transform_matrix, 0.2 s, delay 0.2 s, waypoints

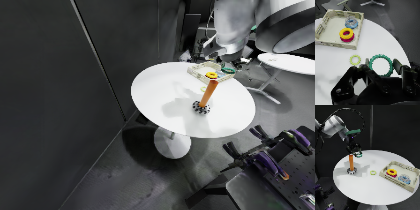R 535 -1 230, 11 -69 -72, -98 -19 3, 62. Camera 278 509 437, 63 -29 -72, -42 -91 1
matrix: 0.159 -0.981 0.108 0.535 -0.700 -0.189 -0.689 -0.001 0.696 0.034 -0.717 0.230; gripper: 0.062

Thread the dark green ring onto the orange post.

matrix: 0.104 -0.989 0.101 0.526 -0.699 -0.145 -0.700 0.056 0.707 0.002 -0.707 0.237; gripper: 0.023
